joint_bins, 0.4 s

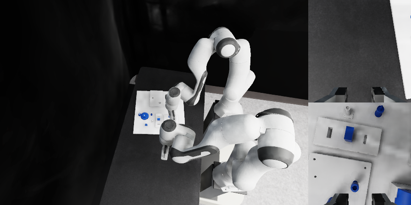R joints -35 23 44 -147 -52 158 83, 407 -115 70, 4 -2 -100, 33 -94 3, 26. L joints -7 -11 -4 -154 -1 144 36, 398 179 198, 0 0 -100, 0 -100 0, 27. Camera 400 562 1298, 10 -52 -85, -98 -18 0

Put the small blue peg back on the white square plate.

130 126 127 127 127 129 130 84 128 128 128 128 128 128 128 88
